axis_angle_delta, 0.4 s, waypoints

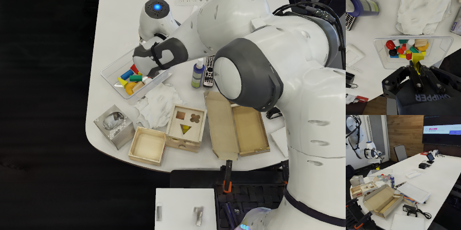R 648 385 220, 28 17 -94, -65 76 -6, 16. Camera -10 293 1008, 45 -2 -89, -1 -100 1

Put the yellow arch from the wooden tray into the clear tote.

position: 3.3 1.4 -0.9; rotation: 0.76 -0.58 0.30 3.8; gripper: 0.0
